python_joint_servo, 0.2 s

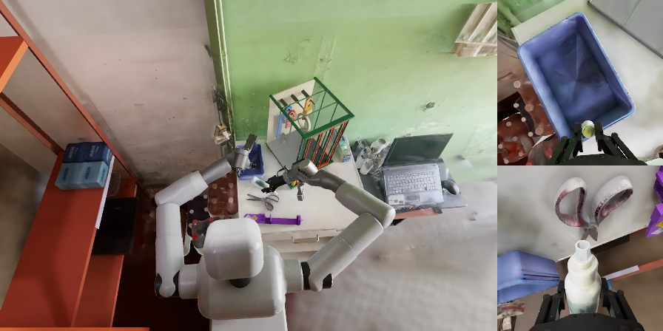R joints 107 55 -122 -94 -100 -25 -41, 444 -119 95, 9 68 -72, -92 34 21, 40. L joints -88 9 82 -69 -142 49 68, 554 -42 121, 43 -16 -89, -38 -92 -2, 16. Camera -133 -25 1241, 52 -1 -85, -5 -100 -1
right.servo_j([1.869, 0.966, -2.127, -1.647, -1.737, -0.444, -0.717])
right.gripper.move(0.040)
left.servo_j([-1.544, 0.150, 1.432, -1.209, -2.479, 0.858, 1.191])
left.gripper.move(0.016)

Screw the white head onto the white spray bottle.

right.servo_j([1.834, 1.003, -2.115, -1.621, -1.618, -0.466, -0.727])
right.gripper.move(0.000)
left.servo_j([-1.552, 0.184, 1.425, -1.274, -2.457, 0.876, 1.171])
left.gripper.move(0.000)
